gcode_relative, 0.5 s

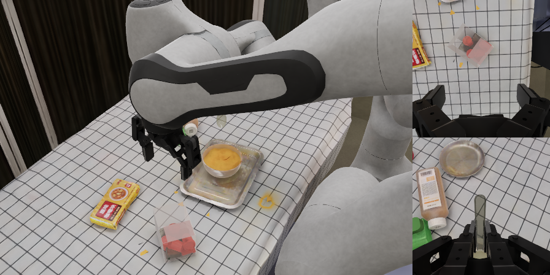R 449 -162 177, 26 -50 -82, -87 -48 2, 8. L 327 247 310, -1 1 -100, -100 3 1, 85. Camera -42 672 859, 42 -64 -65, -84 -55 0

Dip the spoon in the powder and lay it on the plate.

T1 G91 G1 X84.0 Y-105.3 Z-25.0 A20.1 B10.4 C-1.8 S0.0
